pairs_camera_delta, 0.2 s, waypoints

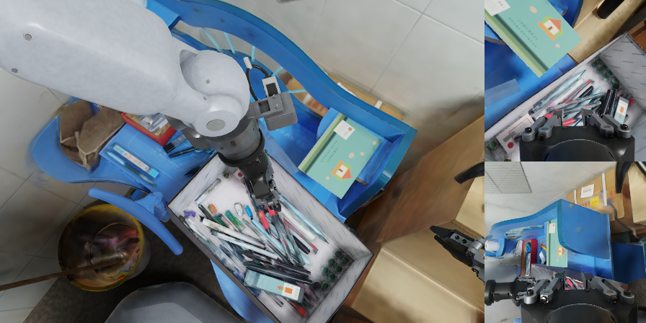R 285 107 520, -46 -33 82, 54 63 56, 26. L 63 75 666, 35 55 76, 14 77 -62, 28. Camera 780, 1 -32 -95

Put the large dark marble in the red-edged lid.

R: position x=+0 y=+0 z=+0 rotation rx=+0.1 ry=+0.0 rz=+0.0 grip=+1 | L: position x=+17 y=+30 z=+2 rotation rx=-3.5 ry=+2.3 rz=+2.9 grip=+1
